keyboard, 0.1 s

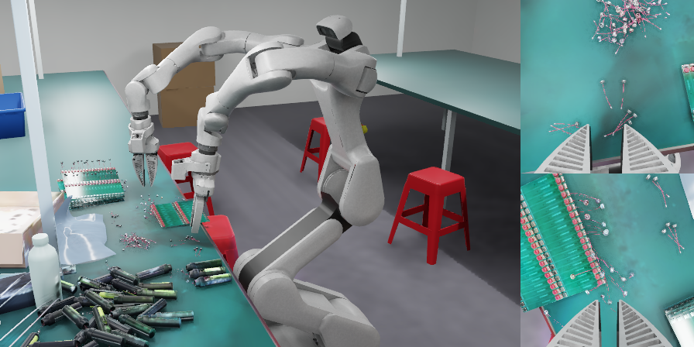R -398 739 1936, 2 100 6, -100 2 1, 20. L -201 768 1639, -18 98 -3, -18 0 98, 37. Base. Camera 830, 0 34 94, 100 0 0

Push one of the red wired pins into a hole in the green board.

R> a2 f1 s1 e1 L> a2 w6
